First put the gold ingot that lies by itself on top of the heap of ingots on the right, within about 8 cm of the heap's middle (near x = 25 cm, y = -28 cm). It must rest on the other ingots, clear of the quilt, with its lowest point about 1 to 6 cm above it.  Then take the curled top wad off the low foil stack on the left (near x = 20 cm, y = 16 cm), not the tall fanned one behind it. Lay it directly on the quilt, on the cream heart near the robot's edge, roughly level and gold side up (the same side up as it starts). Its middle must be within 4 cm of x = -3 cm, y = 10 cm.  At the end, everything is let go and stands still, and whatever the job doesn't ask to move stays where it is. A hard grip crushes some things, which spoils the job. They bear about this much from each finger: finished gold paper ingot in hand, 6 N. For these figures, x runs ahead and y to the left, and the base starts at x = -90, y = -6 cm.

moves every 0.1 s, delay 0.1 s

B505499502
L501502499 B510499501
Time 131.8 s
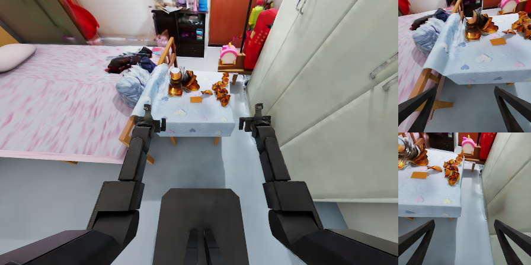C560 R573630348508554584599487498099e580606232 L441632348493555583599513500099e434606232

L501502499 B515498501
B518498501
B520497501
B520497500
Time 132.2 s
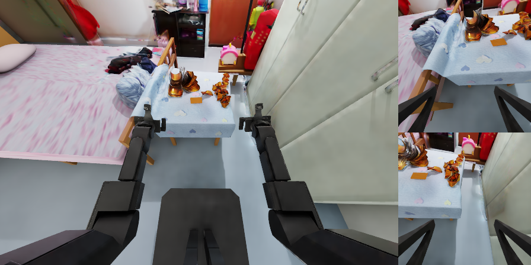C560 R573630348508554584599487498099e580606231 L441632348493555583599513500099e434606231

B520497500
B521497501
B521497501
B521497500
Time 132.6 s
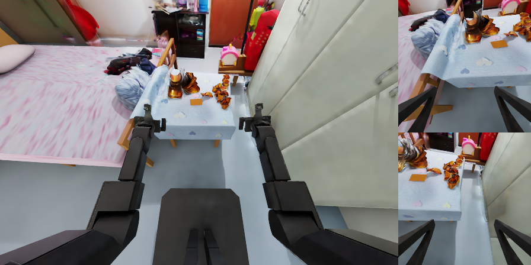C560 R573630348508554584599487498099e580606231 L441632348493555583599513500099e434606231

B521496500
B520496500
B520496501
B520497501
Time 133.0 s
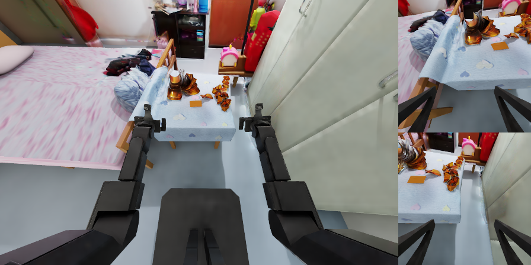C560 R573630348508554584599487498099e580606231 L441632348493555583599513500099e434606231

B520497501
B520497500
B521497500
B521497500
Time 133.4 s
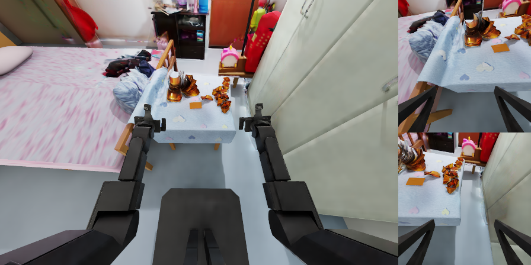C560 R573630348508554584599487498099e580606231 L441632348493555583599513500099e434606231

B521496501
B520496501
B520496501
B520497500
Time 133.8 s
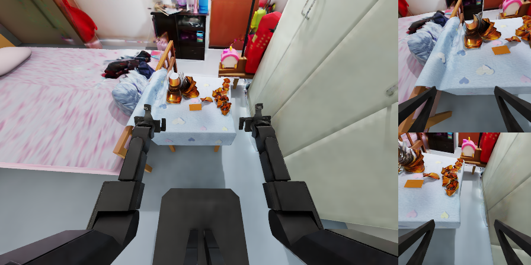C560 R573630348508554584599487498099e580606231 L441632348493555583599513500099e434606231

B520497500
B520497501
B521497501
B521497501
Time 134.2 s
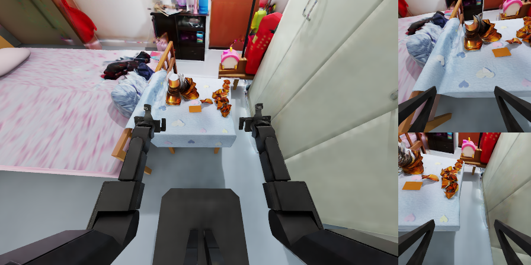C560 R573630348508554584599487498099e580606231 L441632348493555583599513500099e434606231

B521497500
B521496500
B520496500
B520496501
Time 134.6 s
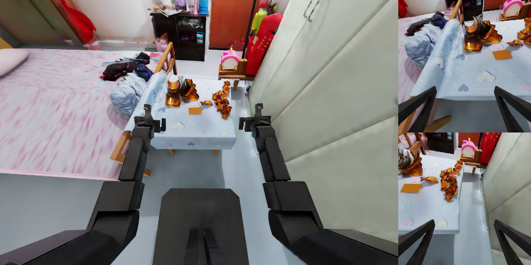C560 R573630348508554584599487498099e580606231 L441632348493555583599513500099e434606231

B520497501
B520497500
B520497500
B520497501
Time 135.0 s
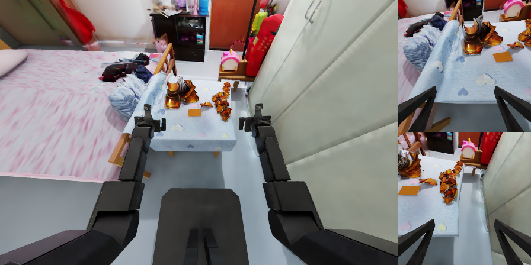C560 R573630348508554584599487498099e580606231 L441632348493555583599513500099e434606231

B521497501
B521496500
B521496500
B521496501
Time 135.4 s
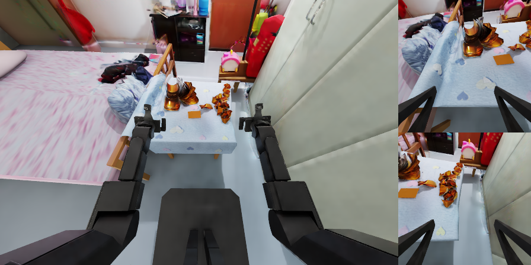C560 R573630348508554584599487498099e580606231 L441632348493555583599513500099e434606231

B520497501
B520497501
B520497500
B520497500
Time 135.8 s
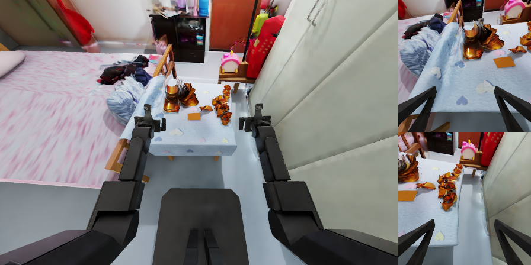C560 R573630348508554584599487498099e580606231 L441632348493555583599513500099e434606231

B520497501
B520496501
B521496500
B521496500
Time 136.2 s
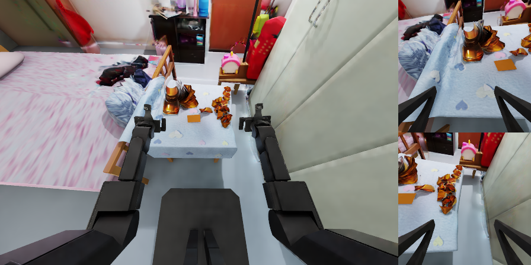C560 R573630348508554584599487498099e580606231 L441632348493555583599513500099e434606231

B521497501
B521497501
B520497501
B520497501
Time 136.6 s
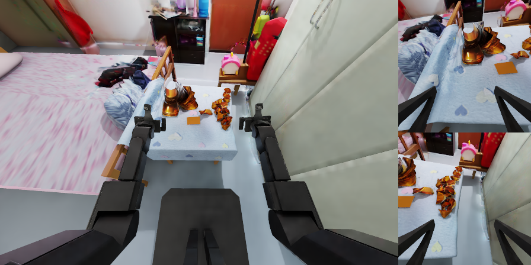C560 R573630348508554584599487498099e580606231 L441632348493555583599513500099e434606231

B520497500
B520497500
B520496500
B520496501
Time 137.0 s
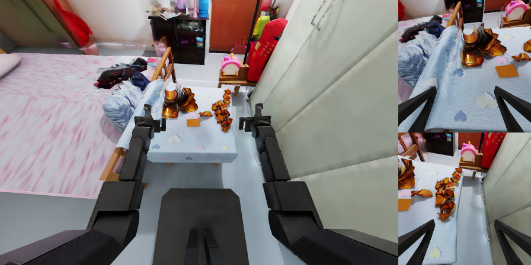C560 R573630348508554584599487498099e580606231 L441632348493555583599513500099e434606231

B521496501
B521497500
B521497501
B521497501
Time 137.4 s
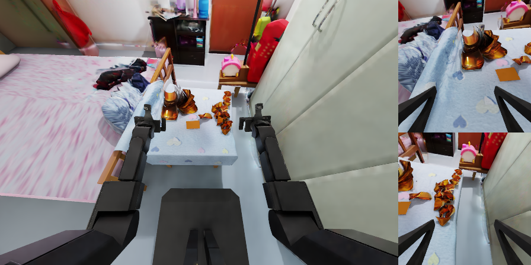C560 R573630348508554584599487498099e580606231 L441632348493555583599513500099e434606231

B520497500
B520496501
B520496501
B520496500
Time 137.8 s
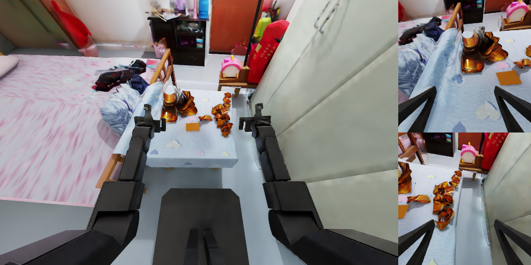C560 R573630348508554584599487498099e580606231 L441632348493555583599513500099e434606231

B520497500
B520497501
B521497501
B521497501
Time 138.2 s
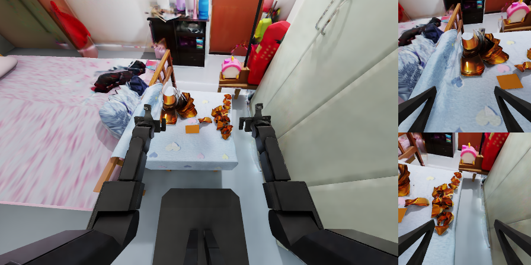C560 R573630348508554584599487498099e580606231 L441632348493555583599513500099e434606231

B521497500
B521497500
B520496501
B520496501
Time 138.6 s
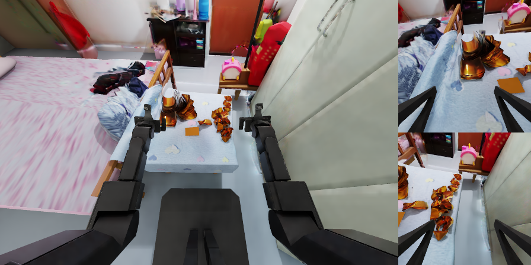C560 R573630348508554584599487498099e580606231 L441632348493555583599513500099e434606231

B520496500
B520497500
B520497501
B520497501
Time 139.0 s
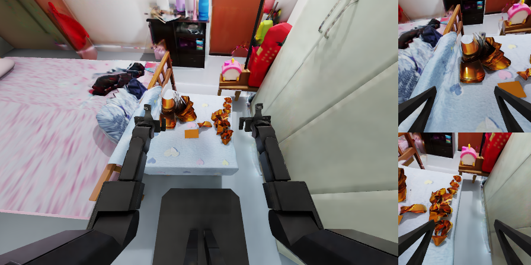C560 R573630348508554584599487498099e580606231 L441632348493555583599513500099e434606231

B520497500
B521497500
B521496501
B521496501
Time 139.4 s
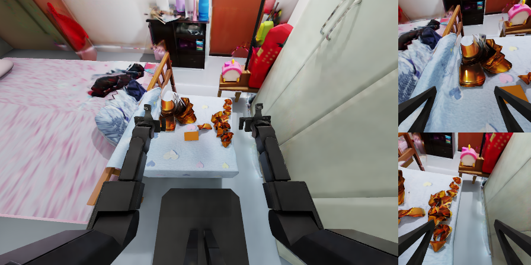C560 R573630348508554584599487498099e580606231 L441632348493555583599513500099e434606231

B521496500
B520497500
B520497501
B520497501
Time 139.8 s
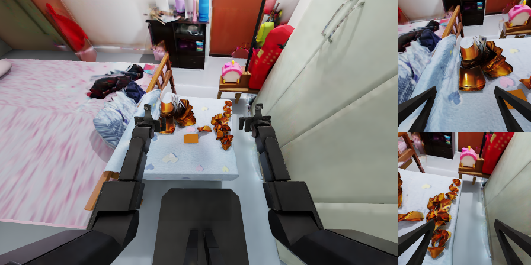C560 R573630348508554584599487498099e580606231 L441632348493555583599513500099e434606231

B520497500
B520496500
B521496501
B521496501
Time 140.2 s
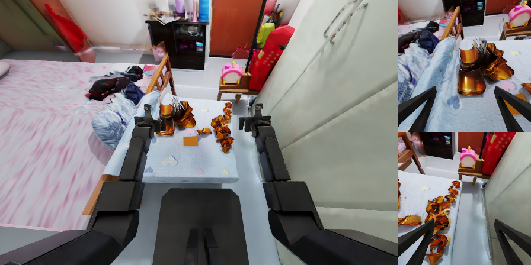C560 R573630348508554584599487498099e580606231 L441632348493555583599513500099e434606231

B521497500
B521497500
B520497501
B520497501
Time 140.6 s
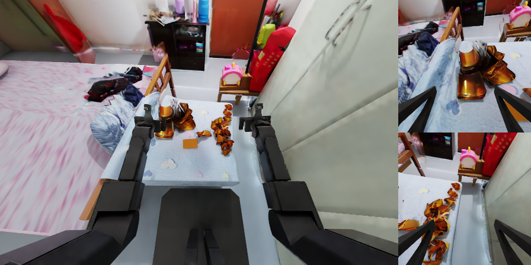C560 R573630348508554584599487498099e580606231 L441632348493555583599513500099e434606231

B520497500
B515497500
B510498500
B506498500
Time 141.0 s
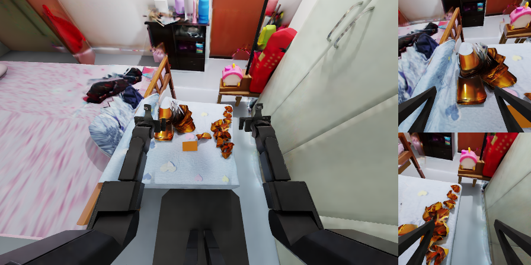C560 R573630348508554584599487498099e580606231 L441632348493555583599513500099e434606231

hold
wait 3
R500507500e500507500 L500507500e500507500
R500514500e500514500 L500514500e500514500
R500521500e500521500 L500521500e500521500
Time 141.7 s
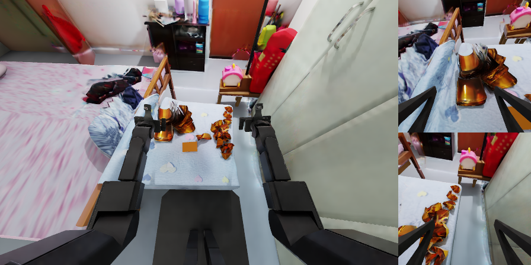C560 R573630348508554584599487498099e580606231 L441632348493555583599513500099e434606231

R500526500e500526500 L500526500e500526500
R500531500e500531500 L500531500e500531500
R500534500e500534500 L500534500e500534500
R500539499e500538500 L500539499e500538500
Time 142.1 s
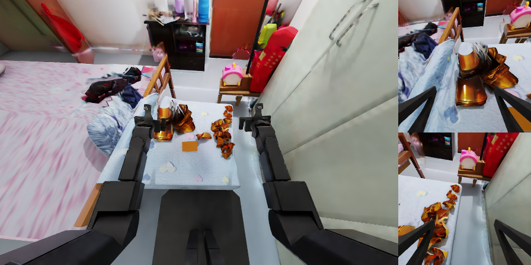C560 R573629349508553584599487498099e580606231 L441632349493554584599513500099e434606231

R501543499e501542500 L501542499e500542500
R501544499e501546500 L501543499e500546500
R500543499e501550500 L500543499e499550500
R500543498e502554500 L499543498e497554499
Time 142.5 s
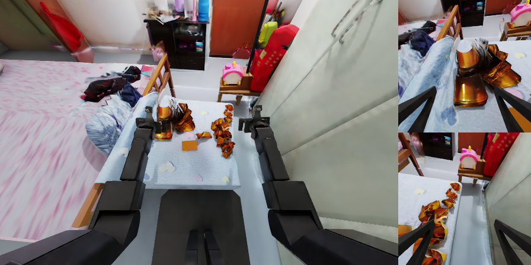C560 R573633349508553584599487499099e580606231 L441636349493554584599513500099e434606231

R500543498e503557500 L499542498e496557499
R500544498e505561500 L500541499e495561499
R500544499e505565501 L500542499e495565499
R499537498e506562500 L500534500e494562500
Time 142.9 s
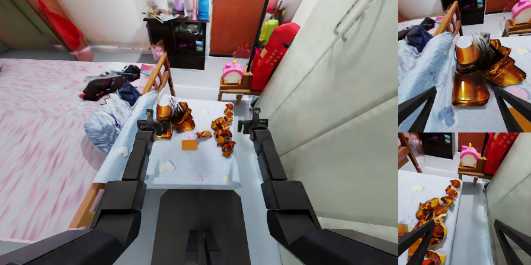C560 R573637349508553584599487499099e579606231 L441640348493555584599513500099e435606231

R500529499e507559500 L500527500e493559500
R500529500e507562500 L500527501e492562500
R499526501e507559500 L500525502e492559500
R500530500e507563500 L500529501e492563500
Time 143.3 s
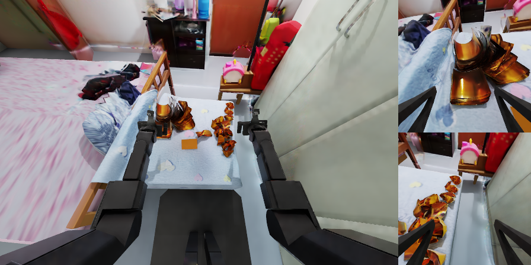C560 R573638348508554584599487499099e578606231 L441642348493556583599513500099e436606231

R499527501e507560500 L501525501e492560500
R500531500e507564500 L500529501e492564500
R499528500e507561500 L501526501e492561500
R500525500e507558500 L500524501e492558500
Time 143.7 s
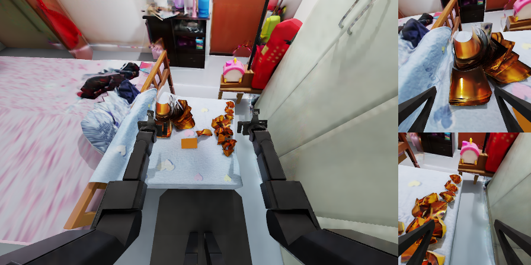C560 R573638348508554584599487499099e578606231 L441642348493555583599513500099e436606231

R499529500e507562500 L501527501e492562500
R499526501e507559500 L500526501e492559500
R499530500e507563500 L501529501e492563500
R499527501e507560500 L500526501e492560500
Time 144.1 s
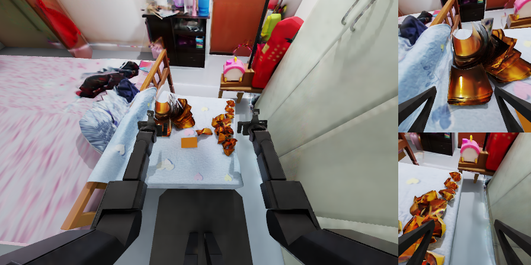C560 R573638348508554584599487499099e578606231 L441642348493555583599513500099e436606231

R499531500e508564500 L500529501e492564500
R499528500e507561500 L500526501e492561500
R499526500e508558500 L500524501e492558500
R499523500e507556500 L500521501e492556500
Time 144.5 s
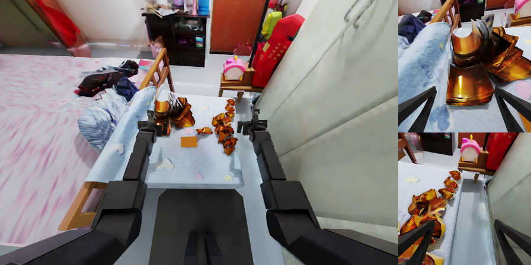C560 R573638348508554584599487499099e578606231 L441642348493556583599513500099e436606231

R500521501e508554500 L500520501e492554500
R500519501e507552500 L500518502e492552500
R499517501e507551500 L500518502e492550500
R499516501e507549500 L500518501e493548500
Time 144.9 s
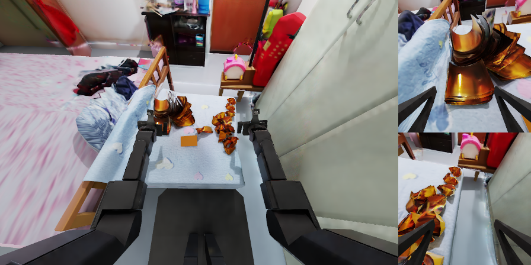C560 R573638348508556583599487499099e578606231 L441641348493556582599513500099e436606231

R499517502e506547501 L500518502e493547500
R499517502e506545501 L500518502e493545500
R499518501e506543501 L500518501e493543500
R499517501e506541500 L500518501e493541500
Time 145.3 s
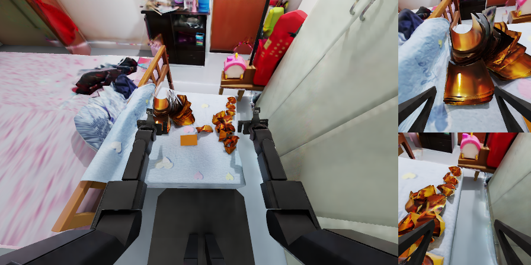C560 R573636348509555583599487498099e578606231 L441639348493557582599513500099e435606231

R499517501e506539501 L499518501e493539500
R500517501e506537501 L499518501e493537500
R500517501e505535501 L498518501e493535500
R500517501e505533501 L498518501e494533500
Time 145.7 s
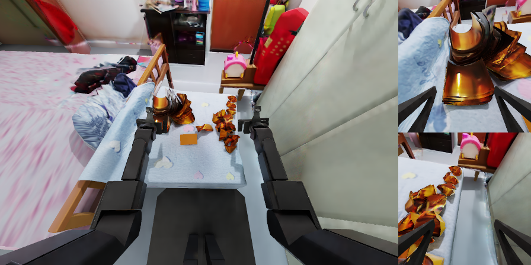C560 R573634348509555583599487498099e579606231 L442637348493556582599512500099e435606231

R500517501e504531501 L498518501e494531500
R500517501e504529501 L498518501e495529500
R500517501e503527501 L498517501e495527500
R500516501e503524501 L499517501e496524500
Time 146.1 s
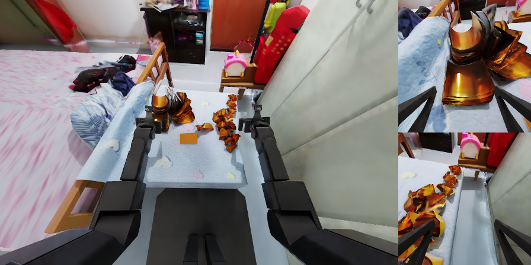C560 R573632348509555583599487498099e579606231 L441635348493556582599512500099e435606231

R500515501e502522501 L499515501e496521500
R499514501e502519501 L499515501e497518500
R500512501e502516501 L499512501e497515500
R499509501e502513500 L498510500e497512500
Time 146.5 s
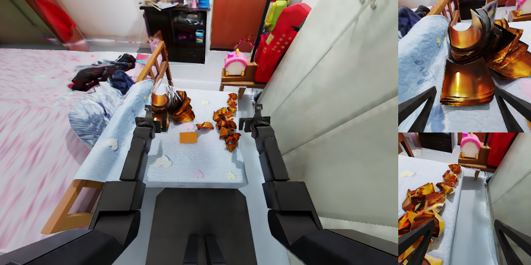C560 R573631348509555583599487498099e579606231 L442634348493556583599512500099e434606231

R500506501e502510500 L498507500e497509500
R500503501 L498504501
L498501501
L498501500
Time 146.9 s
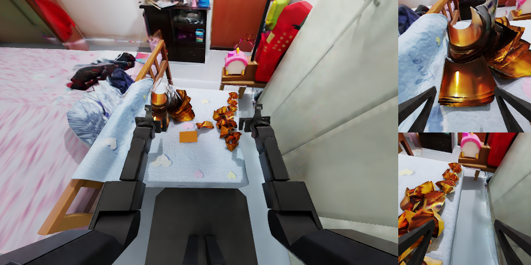C560 R573631348509555583599487498099e579606231 L442633348493556583599512500099e434606231

L498501500
L498501500
hold
L498500500
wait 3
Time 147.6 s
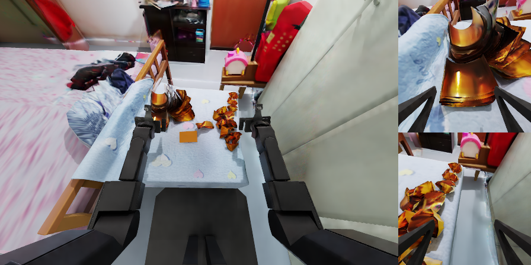C560 R573631348509555583599487498099e580606231 L441633348493555583599513500099e434606231

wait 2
R490500500497493496495
R480499500494487492495
R478494502495484490492
R478489505496484490494
R479489504496484490492
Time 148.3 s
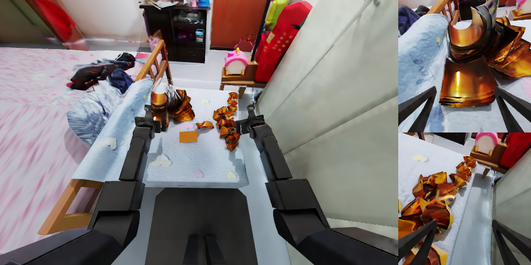C560 R565632347499563578596479518090e585604234 L441633348493555583599513500099e434606231

R478490504496484490495
R477491503496484490492
R477491504496484490494
R477492504495484490491
